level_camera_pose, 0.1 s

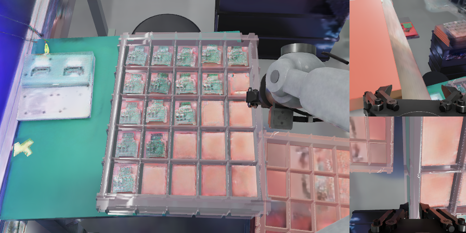R 176 843 495, -3 92 38, -100 -5 5, 20. L -515 357 410, 25 59 77, 96 -2 -29, 89. Camera 902, -3 87 48, 100 3 0
R544711374497592538400495505020 L371589353525559577596498471089

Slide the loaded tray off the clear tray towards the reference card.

R548710374497592539400495505000
